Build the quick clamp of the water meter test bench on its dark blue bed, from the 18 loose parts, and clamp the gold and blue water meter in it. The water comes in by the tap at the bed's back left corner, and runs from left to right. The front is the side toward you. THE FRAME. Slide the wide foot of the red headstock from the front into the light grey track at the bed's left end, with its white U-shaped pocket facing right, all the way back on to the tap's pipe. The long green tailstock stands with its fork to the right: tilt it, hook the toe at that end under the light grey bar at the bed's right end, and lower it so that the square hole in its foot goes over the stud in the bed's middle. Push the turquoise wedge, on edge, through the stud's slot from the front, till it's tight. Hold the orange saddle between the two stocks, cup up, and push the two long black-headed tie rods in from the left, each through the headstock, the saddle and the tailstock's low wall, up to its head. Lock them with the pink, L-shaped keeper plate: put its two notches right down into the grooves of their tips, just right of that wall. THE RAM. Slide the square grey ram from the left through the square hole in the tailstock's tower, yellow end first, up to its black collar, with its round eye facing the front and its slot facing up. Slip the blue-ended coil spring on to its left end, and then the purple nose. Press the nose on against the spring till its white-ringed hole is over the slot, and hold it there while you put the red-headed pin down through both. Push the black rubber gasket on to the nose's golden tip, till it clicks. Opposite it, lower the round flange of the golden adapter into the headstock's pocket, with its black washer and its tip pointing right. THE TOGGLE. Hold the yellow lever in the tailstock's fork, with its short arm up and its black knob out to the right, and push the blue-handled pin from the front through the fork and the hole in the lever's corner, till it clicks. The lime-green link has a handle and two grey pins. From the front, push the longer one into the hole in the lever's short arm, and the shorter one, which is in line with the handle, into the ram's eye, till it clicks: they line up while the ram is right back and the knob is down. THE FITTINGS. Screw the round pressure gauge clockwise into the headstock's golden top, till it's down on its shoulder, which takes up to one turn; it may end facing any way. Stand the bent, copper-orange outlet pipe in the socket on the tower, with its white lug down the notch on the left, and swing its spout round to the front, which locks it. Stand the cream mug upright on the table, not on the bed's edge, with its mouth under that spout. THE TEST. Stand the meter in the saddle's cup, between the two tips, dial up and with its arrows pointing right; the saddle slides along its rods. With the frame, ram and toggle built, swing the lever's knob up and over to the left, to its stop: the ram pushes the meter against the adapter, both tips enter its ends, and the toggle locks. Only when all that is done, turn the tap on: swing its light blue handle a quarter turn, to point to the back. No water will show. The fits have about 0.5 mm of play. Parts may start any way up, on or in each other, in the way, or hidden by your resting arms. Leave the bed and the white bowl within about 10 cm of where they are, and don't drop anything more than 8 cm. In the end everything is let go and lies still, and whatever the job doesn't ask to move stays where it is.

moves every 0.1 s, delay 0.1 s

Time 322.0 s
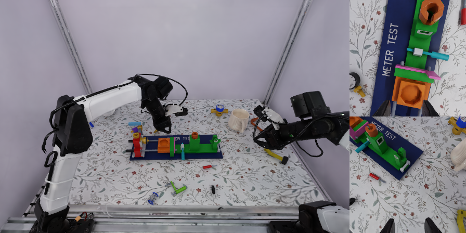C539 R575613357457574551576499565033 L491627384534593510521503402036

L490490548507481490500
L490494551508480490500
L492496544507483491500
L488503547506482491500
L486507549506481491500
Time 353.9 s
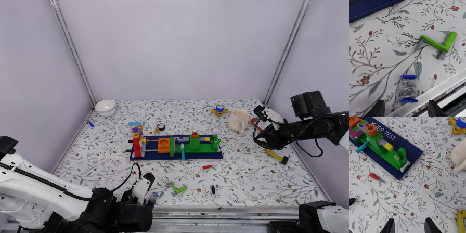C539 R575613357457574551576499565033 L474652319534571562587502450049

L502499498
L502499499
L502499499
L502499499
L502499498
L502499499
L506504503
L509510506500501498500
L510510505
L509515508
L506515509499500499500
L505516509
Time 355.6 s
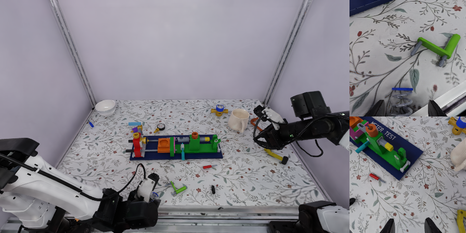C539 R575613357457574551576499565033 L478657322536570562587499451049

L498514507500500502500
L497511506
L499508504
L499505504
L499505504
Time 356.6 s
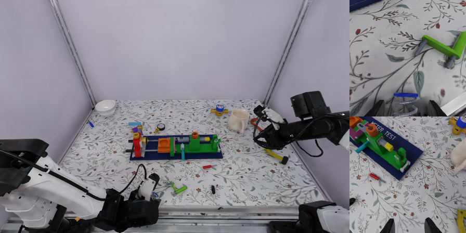C539 R575613357457574551576499565033 L478660323535570562587500451049

hold
hold
L500500500500500500460
L500500500500500500460
L500500500500500500466
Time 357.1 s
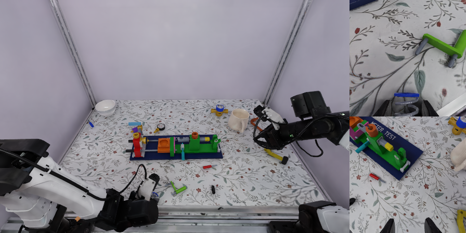C539 R575613357457574551576499565033 L478661323535571562587500451030

L500500500500500500477
L500500500500500500477
L500500500500500500477
L501488503500504501490
L502476506499508502490
L506459520499515502490
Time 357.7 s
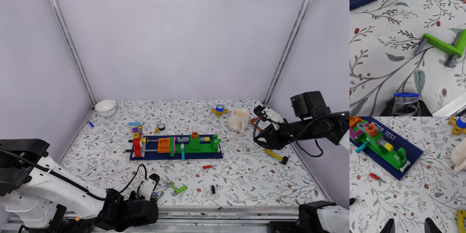C539 R575613357457574551576499565033 L478660324535571561586501449024

L509446531500520501490
L513446539501526501490
L516451538501531502490
L518462533501534503490
L519468529500536503490
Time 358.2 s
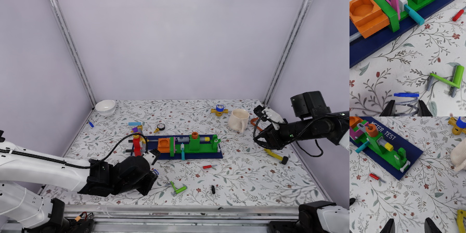C539 R575613357457574551576499565033 L478644340545571554577500436024

L519474516500531501490
L520477517500531500490
L521481518500531499490
L518485516499525499490
L518483522500526498490
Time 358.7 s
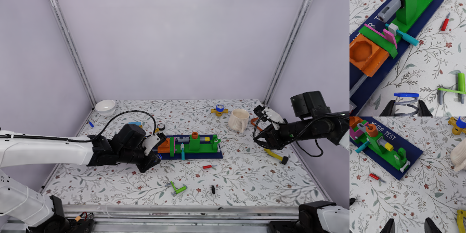C539 R575613357457574551576499565033 L481637353556573539556501417024

L520483522500528497490
L519485518500524497490
L518488522500525497490
L519491520500527497490
L518491517500524496490
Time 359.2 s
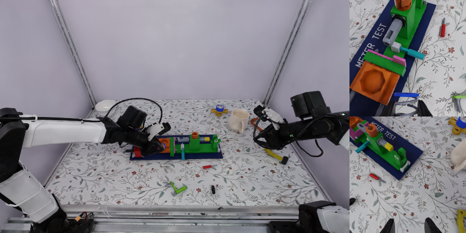C539 R575613357457574551576499565033 L486635365563573524535501406024

L517495519500522496490
L516498515500522496490
L520500518501521496490
L518502519501518496490
L513501509500514496490
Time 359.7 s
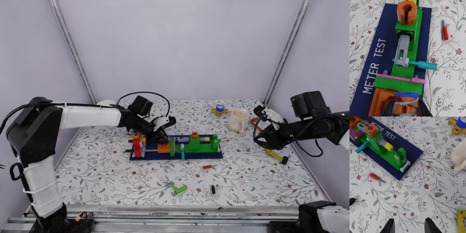C539 R575613357457574551576499565033 L490637377568573511515501401024

L513500504500511496490
L513498502500509496490
L513498503500507495490
L512499504499506496490
L510499501499505496490
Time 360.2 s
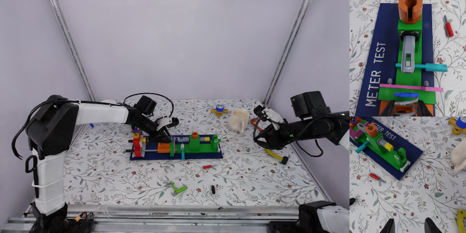C539 R575613357457574551576499565033 L493642380568573506506502400024

L510497501499504496490
L510497499499504496490
L510497499498504496490
L511497499499504495490
L511494499499503495490
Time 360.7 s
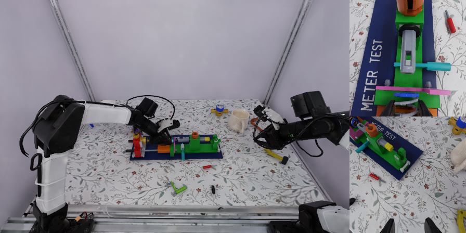C539 R575613357457574551576499565033 L494645381568573504504501400024

L509494498499503496490
L508494497499503496490
L508494497499503496490
L508494497499503496490
L508494497499503496490
L507493497499502497490
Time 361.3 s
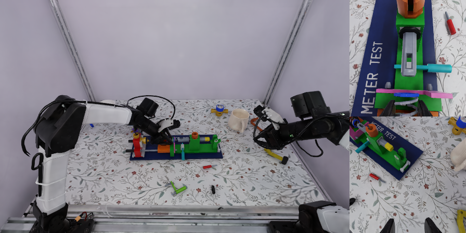C539 R575613357457574551576499565033 L494645381569573503504501400024

L506493498500502497490
L505493499
L504495499
L503497499
L502498499
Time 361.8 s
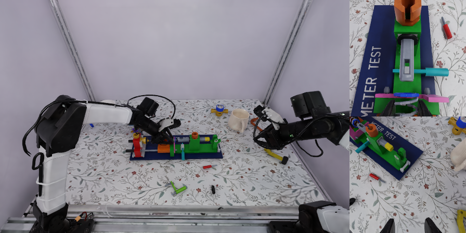C539 R575613357457574551576499565033 L496644381571571502502500400024

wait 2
L502500500
L505501501
L506501501
L507502501
L505504500
L503505500
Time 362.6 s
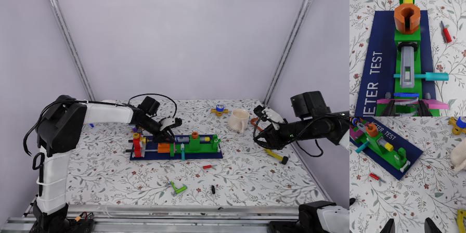C539 R575613357457574551576499565033 L498642381572570502501501400024

L501505501
L501504502
L500504502
L500504502
L500504501
L500503501
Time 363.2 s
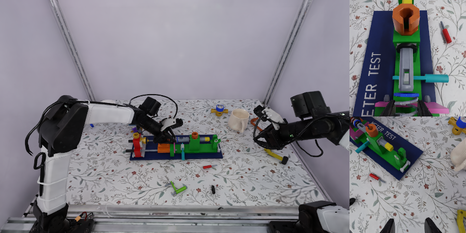C539 R575613357457574551576499565033 L498643381572570501501501400024

L499502502
L499501502
L499501502
hold
hold
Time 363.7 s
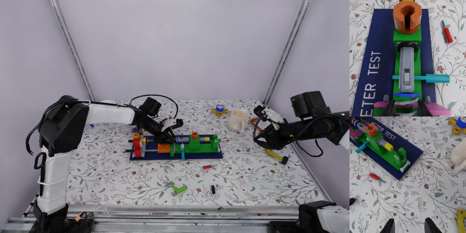C539 R575613357457574551576499565033 L498644381571570502502500400024

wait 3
L501499499
L502499498
L503499499
L503500499
L503500500
L502501499
L502501499
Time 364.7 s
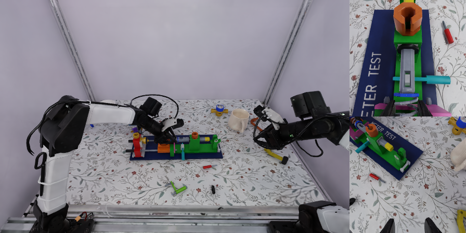C539 R575613357457574551576499565033 L499644381571570502502501400024

L502500499
L503500499
L503500500
hold
hold
hold
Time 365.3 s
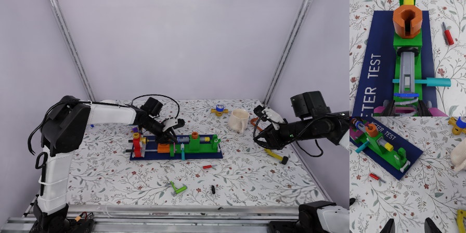C539 R575613357457574551576499565033 L500644381571570502502501400024

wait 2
L502500500500500499490
L505499500500501498490
L508499500
L511499500
L514498500
L515499500
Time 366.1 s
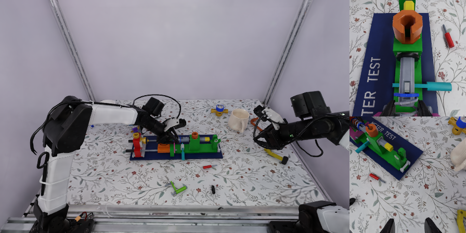C539 R575613357457574551576499565033 L502644381572570502501501400024

L515499500
L514499500
L511499500
L509499500
L508499500
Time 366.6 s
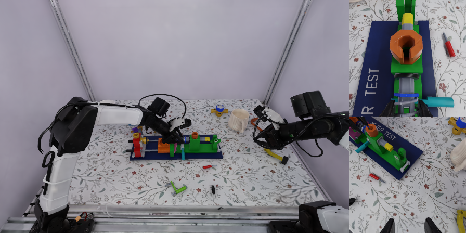C539 R575613357457574551576499565033 L508644381572569501501501400024

L508499500
L507499500
L506499500500500499490
L504499500
L502499500
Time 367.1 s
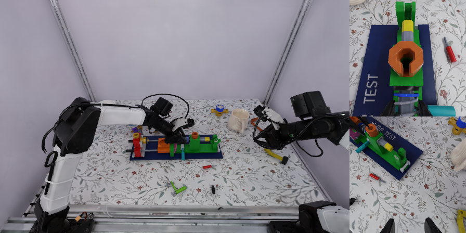C539 R575613357457574551576499565033 L511644381572569501501501400024

hold
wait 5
L500499501500500500514
L499500502500500500505
L499500502
L498501501
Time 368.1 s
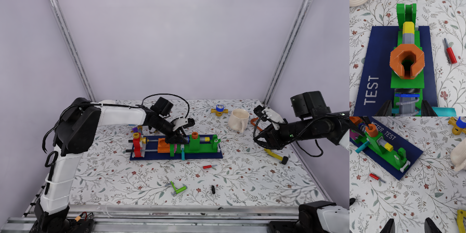C539 R575613357457574551576499565033 L511643382573569502501501400031

L495500499
L492498498499500502500
L489494497
L486490495498501502500
L483481495498501502500
L480472496
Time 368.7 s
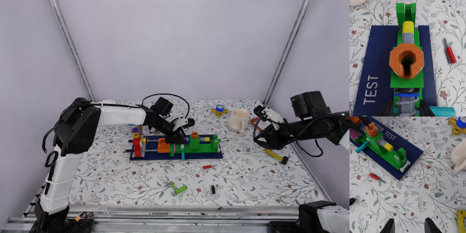C539 R575613357457574551576499565033 L511644381572569501501500400029

L479458499501500500500
L479446501503500498500
L483452501503500497500
L487464500503501498500
L488479499
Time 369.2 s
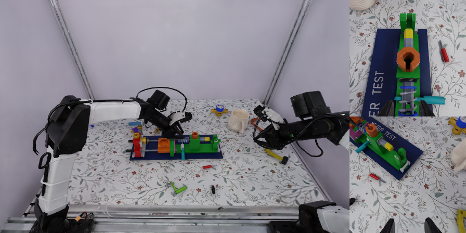C539 R575613357457574551576499565033 L508634381572569502502501400029

L489489497
L489489498
L490488499
L491488500
L494488499
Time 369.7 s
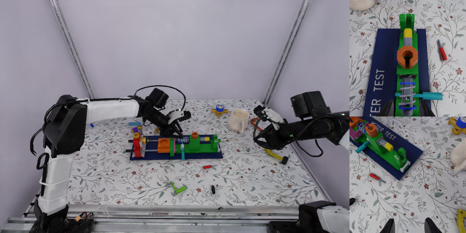C539 R575613357457574551576499565033 L506633381571570502502500400029

L498491498
L500497498
L501503498
L501505499
L501505499
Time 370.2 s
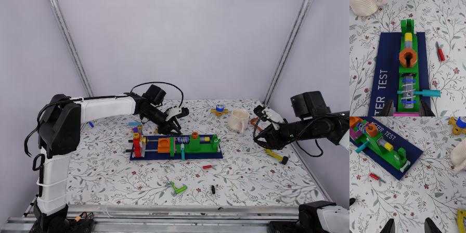C539 R575613357457574551576499565033 L505629381572569502501502400029

L501505499
L501505500
L501505499
L501505499
L501505499
L501505500
L499490498
L497475497498500502500
L490455500499498501500
L485436504501496499500
L471447508501492499505
L457458512501489500505
L450469516500487500500
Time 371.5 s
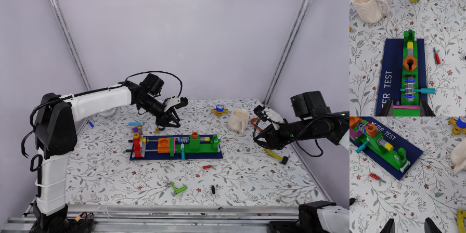C539 R575613357457574551576499565033 L502616382572569504503502400031

L448482517500486500500
L449493515498485501500
L450498514498486501500
L451496517500486500500
L451494520502485500500
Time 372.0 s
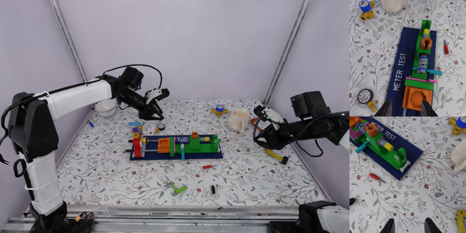C539 R575613357457574551576499565033 L484611388571569514519501402033

L452495520502485500500
L453496521503485499500
L453498522504485500500
L452500522504485500500
L453501522504485500500
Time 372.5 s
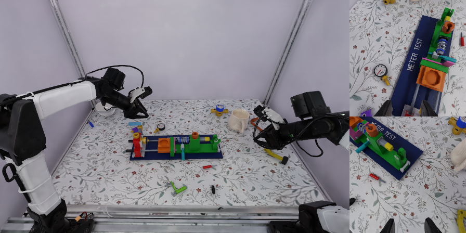C539 R575613357457574551576499565033 L466613394568570524534499406033

L453502522504486500500
L453503522504486501500
L466500517504489501500
L467502516504489501500
L466505516504489501500
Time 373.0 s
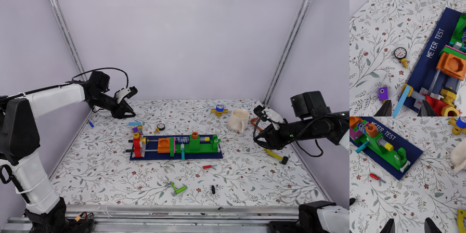C539 R575613357457574551576499565033 L451617400563570533548499412033

L458509519504487501500
L464505517504489501500
L468511517504489501500
L472517516503490501500
L470525516502490501500
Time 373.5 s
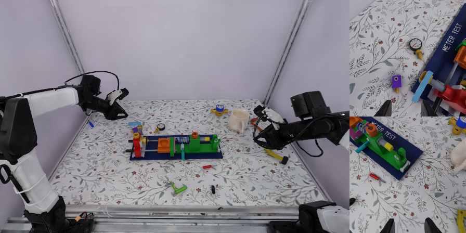C539 R575613357457574551576499565033 L440622404560569540556500417033

L475533516502491502500
L484541515502493502500
L494548512501496502500
L497546511501497501500
L498531512503497501500
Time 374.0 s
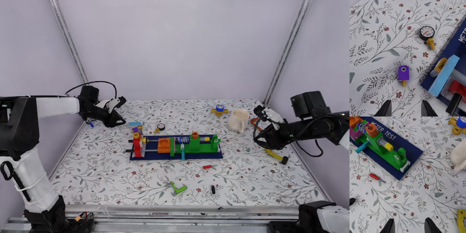C539 R575613357457574551576499565033 L435635406557570543561499421033

L499523511504497501500
L499519511504497501500
L499520509502497501500
L499521507501497501500
L499519505500498502500
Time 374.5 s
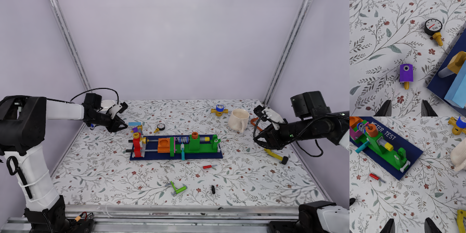C539 R575613357457574551576499565033 L435643408557569545561501421033

L499516503499498502500
L499515503499498502500
L499516501498498502500
L499517501498498502500
L499517500498498502500
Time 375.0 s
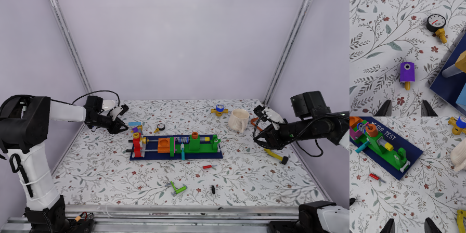C539 R575613357457574551576499565033 L435646409557569545562501421033

L499514500498498502500
L499512500499498502500
L499509501
L499509501
L499509501
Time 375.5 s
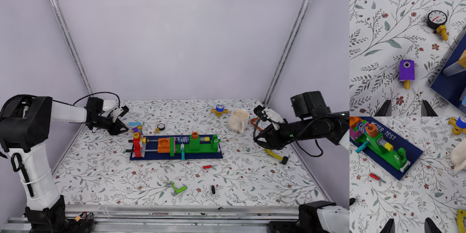C539 R575613357457574551576499565033 L435648408557569545562500421033

L499509500
L499508500
L499505500
L499502501
hold
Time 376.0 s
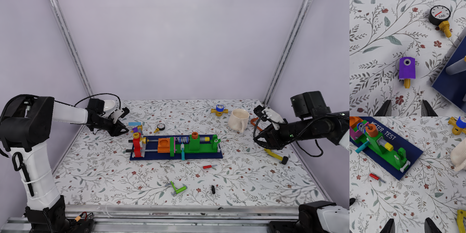C539 R575613357457574551576499565033 L434650408555571545563501422033

hold
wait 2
L503505504501500500500
L506511509502499500500
L509517510
L509517508500499500500
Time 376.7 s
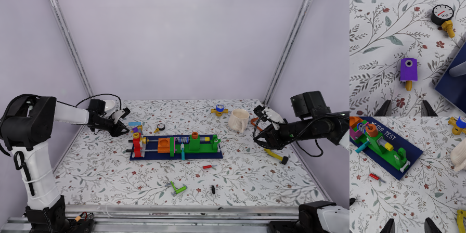C539 R575613357457574551576499565033 L435653409554570545563501423033

L507512507
L503505506
L502503507
L503502508
L503502507
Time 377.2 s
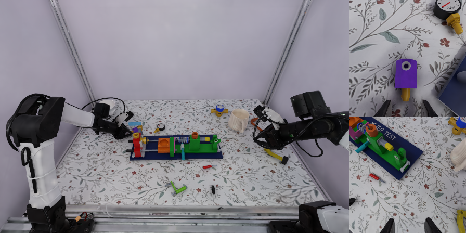C539 R575613357457574551576499565033 L437658410554571545564500423033

L504504506
L503503506
L503502507501500500500
L502500506
L502499505
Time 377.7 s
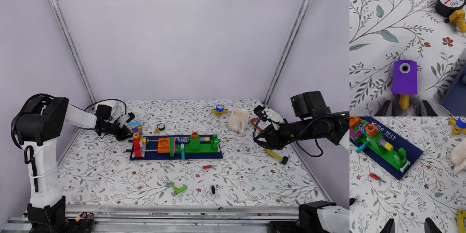C539 R575613357457574551576499565033 L439661411554571545564500423033

L501499504
L501499503
L501498503
L501499503
L501499503
L500499502
hold
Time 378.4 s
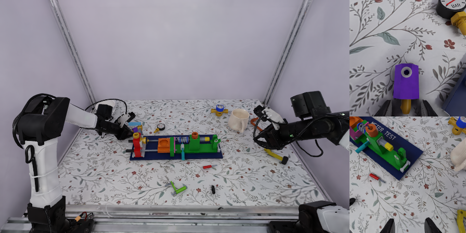C539 R575613357457574551576499565033 L439661412554571545564501423033

hold
L500499500500500500467
L501500501500500500467
L500500500500500500482
L500500500500500500493
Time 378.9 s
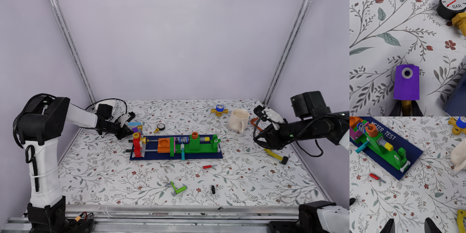C539 R575613357457574551576499565033 L439661412554571545564501423009

L500500500500500500493
L500500500500500500493
L497492498
L494484496498501501493
L491474496
L491465496
L489451497502503500493
L488440500504504499493
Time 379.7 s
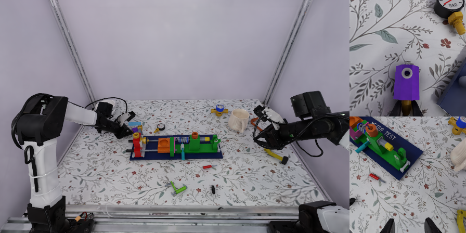C539 R575613357457574551576499565033 L439658411553574541563497423009

L489429499505506499493
L493423495504508498493
L506419486503513498493
L516419478501516498493
L527435472501518498493
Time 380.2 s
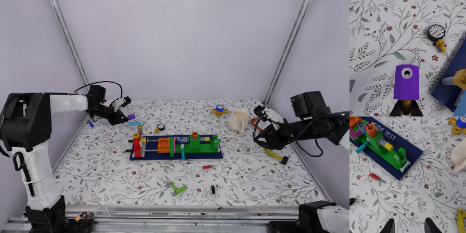C539 R575613357457574551576499565033 L437635413555573541559501419009

L537452468501519498493
L544467465500520498493
L533477472500516498493
L531482476502515497493
L533488477503515497493
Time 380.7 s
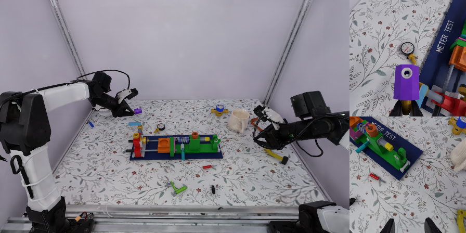C539 R575613357457574551576499565033 L449622406562573530543500410009

L539491475504516497493
L534491479504514497493
L534498477503514496493
L530504477503513496493
L532511475502513496493
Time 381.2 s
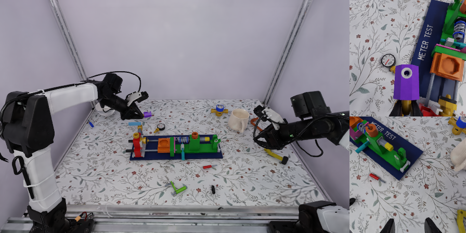C539 R575613357457574551576499565033 L461623399565573521530500405009

L527507480502511496493
L532508480503512496493
L531511481504512495493
L528516482503511496493
L528521481502511496493
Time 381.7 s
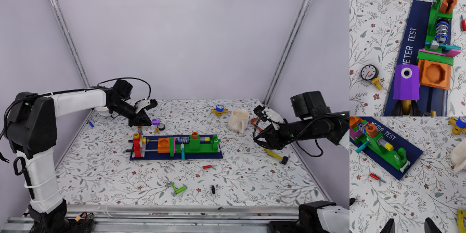C539 R575613357457574551576499565033 L472628392567573514520500402009

L530521482502511496493
L529523483501510496493
L526522484501509496493
L519516489501507496493
L515512491501506496493
